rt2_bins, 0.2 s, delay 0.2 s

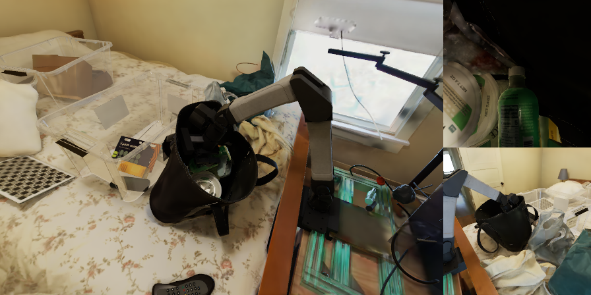R 428 -2 112, 44 1 -90, 69 -64 33, 74. Camera 132 553 677, 31 -71 -63, -90 -44 6

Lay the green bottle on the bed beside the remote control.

0 130 128 124 128 128 128 1
